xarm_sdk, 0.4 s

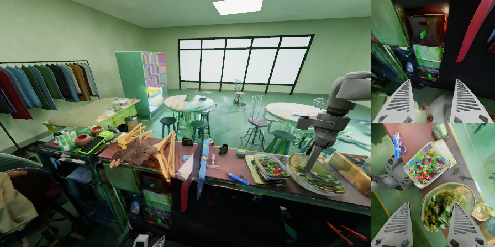R 348 -547 163, -1 0 -100, 75 -67 -1, 119. L 213 204 -232, 76 0 -65, -1 -100 -1, 119. Base. Camera -106 27 597, 89 0 -46, 0 -100 0
right.set_servo_cartesian([347.5, -547.2, 163.4, -179.7, 0.1, 48.2])
right.set_gripper_position(841)
left.set_servo_cartesian([212.6, 204.2, -231.7, -178.8, -49.2, -1.7])
left.set_gripper_position(844)
base.move(0.0, 0.0, 0.0)

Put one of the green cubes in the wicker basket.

right.set_servo_cartesian([347.6, -547.3, 163.4, -179.7, 0.2, 48.2])
left.set_servo_cartesian([212.5, 204.3, -231.8, -178.9, -49.1, -1.6])
base.move(19.1, 5.8, 0.5)
